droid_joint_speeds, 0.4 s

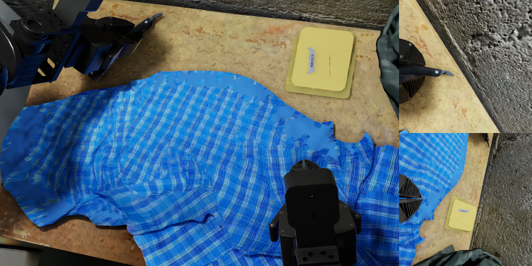R joints 23 -56 19 -149 -62 37 -45, 312 -149 127, 71 23 -67, 31 -95 0, 0. L joints -26 40 -37 -102 40 60 2, 511 179 22, 52 -27 -81, -56 -82 -9, 15. Camera 178 -173 848, 21 23 -95, 22 -96 -18

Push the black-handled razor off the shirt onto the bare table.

[0.00, 0.00, 0.00, 0.00, 0.00, 0.00, 0.00, 1.00, 0.04, 0.06, 0.12, -0.20, 0.13, 0.16, 0.08, 0.70]
